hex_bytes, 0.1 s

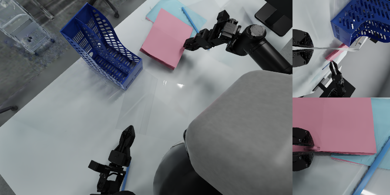R 217 812 471, -47 85 21, 77 52 -37, 10. L -69 757 29, 31 14 94, 80 -58 -18, 1. Camera 860, 0 98 22, 100 0 0

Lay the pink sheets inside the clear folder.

802803804800800800FFF800800800800800800FEE
